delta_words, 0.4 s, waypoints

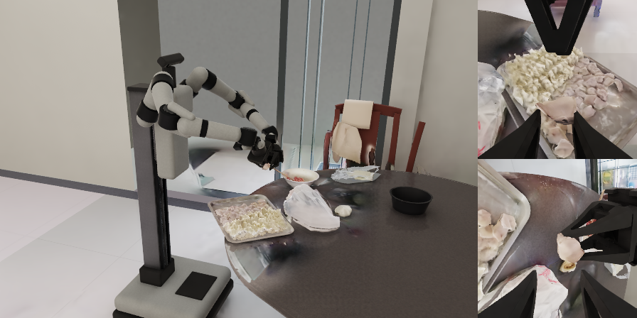R 99 613 1643, 20 77 60, 41 -62 66, 38. L 120 657 1695, -31 33 -89, -94 -1 33, 28. Camera 820, 0 34 94, 100 0 0

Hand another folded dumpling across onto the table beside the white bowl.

R left 23 near 12 tipnear 3 ccw 3 open 1 L right 7 up 1 away 2 tipaway 3 cw 4 tipright 4 close 1
